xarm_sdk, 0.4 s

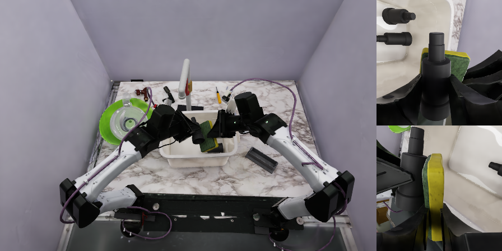R 245 -1 268, 25 77 -59, 38 -64 -67, 13. L 260 69 270, 66 -54 -53, 19 -56 81, 37. Camera -162 30 974, 53 8 -85, 10 -99 -3
right.set_servo_cartesian([244.6, -0.6, 268.3, -131.6, -26.9, 3.9])
right.set_gripper_position(120)
left.set_servo_cartesian([259.9, 69.1, 270.5, 123.1, -15.6, 40.8])
left.set_gripper_position(339)

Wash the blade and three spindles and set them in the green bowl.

right.set_servo_cartesian([224.0, -2.7, 269.0, -129.3, -26.7, 2.8])
right.set_gripper_position(0)
left.set_servo_cartesian([260.0, 69.1, 270.6, 123.1, -15.7, 40.9])
left.set_gripper_position(0)
